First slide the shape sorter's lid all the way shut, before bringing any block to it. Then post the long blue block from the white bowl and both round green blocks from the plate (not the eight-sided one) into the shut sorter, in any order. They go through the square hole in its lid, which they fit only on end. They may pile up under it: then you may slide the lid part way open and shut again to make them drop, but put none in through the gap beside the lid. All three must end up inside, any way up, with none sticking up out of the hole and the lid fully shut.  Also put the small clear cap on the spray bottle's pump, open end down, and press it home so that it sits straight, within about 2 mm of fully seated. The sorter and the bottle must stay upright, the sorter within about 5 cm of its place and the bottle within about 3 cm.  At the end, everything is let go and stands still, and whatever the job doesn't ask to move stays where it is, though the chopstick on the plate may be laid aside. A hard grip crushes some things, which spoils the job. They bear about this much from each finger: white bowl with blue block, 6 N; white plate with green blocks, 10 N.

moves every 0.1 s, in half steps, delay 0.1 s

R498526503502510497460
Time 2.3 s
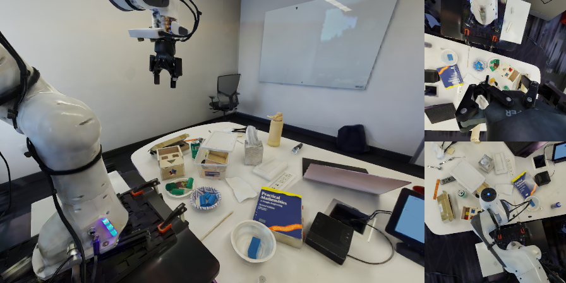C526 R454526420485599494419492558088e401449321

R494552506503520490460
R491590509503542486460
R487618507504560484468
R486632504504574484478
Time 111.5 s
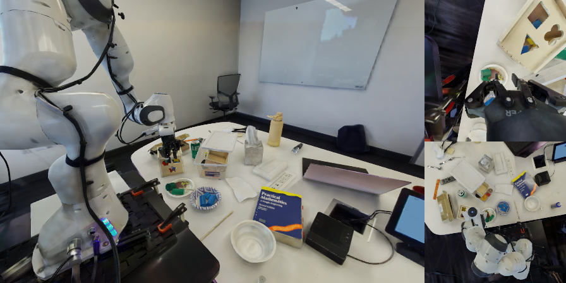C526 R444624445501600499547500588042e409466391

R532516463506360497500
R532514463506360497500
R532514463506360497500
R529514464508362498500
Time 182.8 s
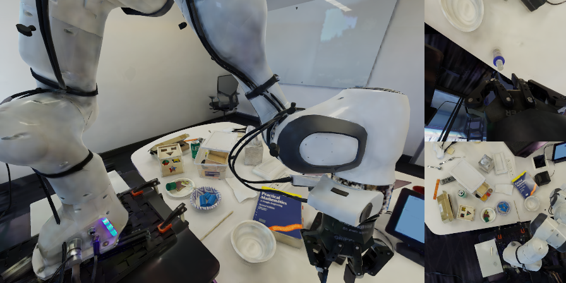C526 R556599295497598478598498479041e468465339

R490490497495498504500
R494490499
R497492498
R498494499
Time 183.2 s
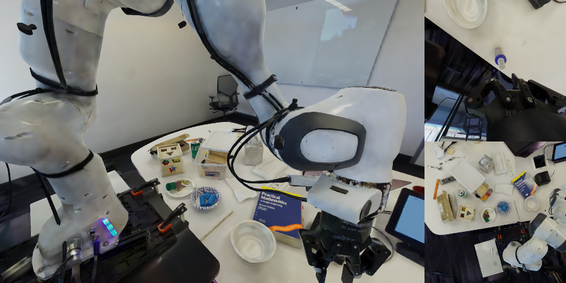C526 R555598294496597476598500482041e468464339

hold
hold
hold
hold
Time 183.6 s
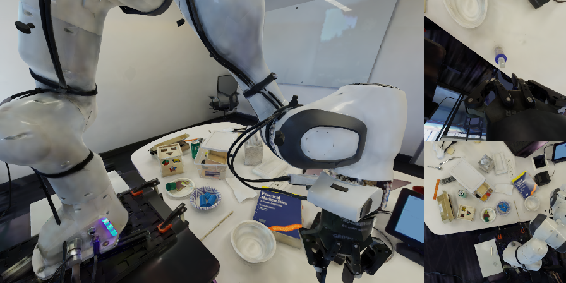C526 R555597294496597476598500481041e467464339

hold
hold
hold
hold
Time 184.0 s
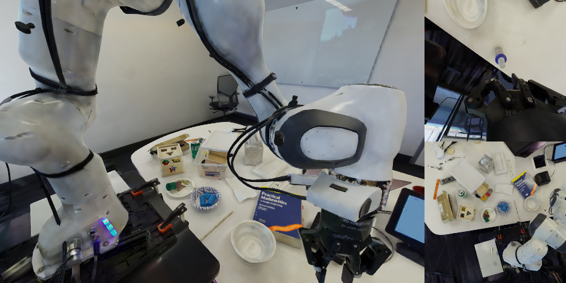C526 R555597294495597476598500481041e467464339

hold
hold
hold
hold
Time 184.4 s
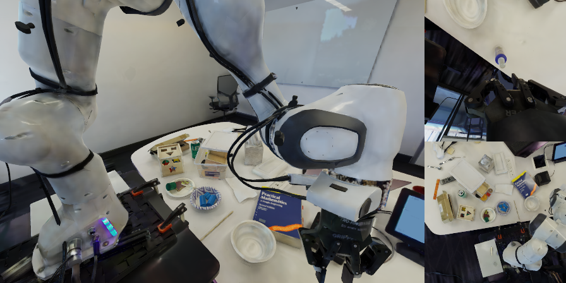C526 R555597294495597476598500481041e467464339

hold
hold
hold
hold
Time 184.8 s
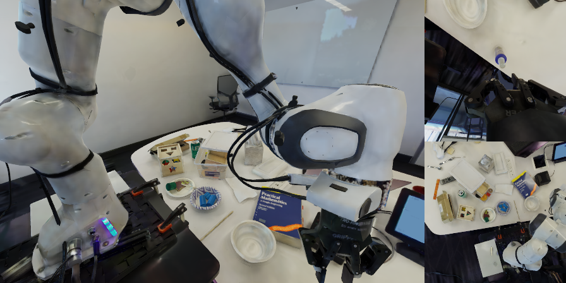C526 R555597294495597476598500481041e467464339

done
